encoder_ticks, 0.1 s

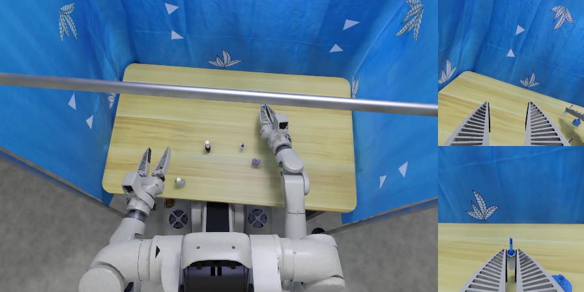R joints -89 -2 3 -119 5 -38 10, 585 -190 78, 88 18 -44, 14 -98 -12, 14. L joints 140 -10 -8 -157 -17 21 -18, 357 204 217, 94 -16 -31, -5 -94 33, 67. Camera -5 -8 1299, 33 0 -94, 0 -100 0
1041,2030,2083,693,2106,1620,2165,14,3642,1931,1952,259,1849,2281,1845,67

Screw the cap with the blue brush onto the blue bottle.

1019,2022,2193,726,2288,1648,2371,0,3516,2051,1927,483,1821,2115,1666,31
